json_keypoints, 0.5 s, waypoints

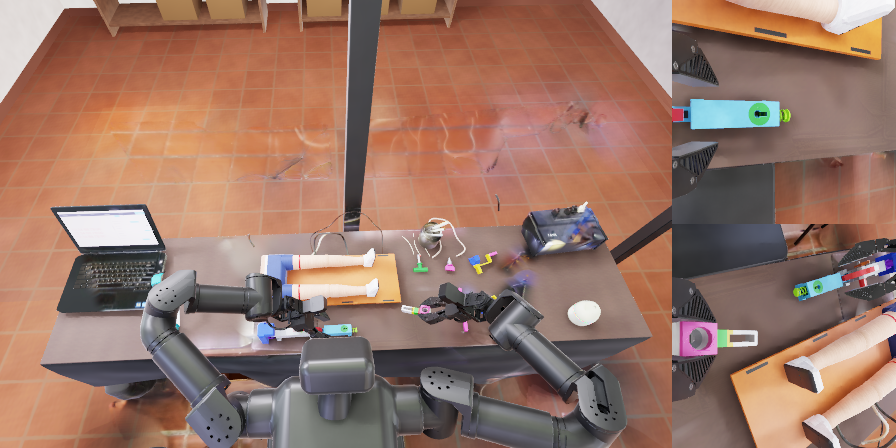R 309 -311 152, 19 53 -82, 94 -34 0, 28. L 295 20 61, 0 -50 -87, -100 -1 0, 54. Camera -82 -1 1339, 53 -2 -84, -4 -100 0
{"right": {"points": [285.5, -374.8, 250.9, 286.4, -302.6, 152.1, 331.4, -318.9, 152.3]}, "left": {"points": [295.2, 79.5, 165.1, 258.2, 19.3, 61.3, 332.3, 20.0, 61.0]}}

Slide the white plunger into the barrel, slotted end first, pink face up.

{"right": {"points": [284.9, -374.4, 251.0, 291.3, -304.2, 152.2, 326.1, -316.9, 152.4]}, "left": {"points": [294.0, 73.0, 152.0, 263.5, 13.1, 48.0, 324.6, 13.6, 47.8]}}
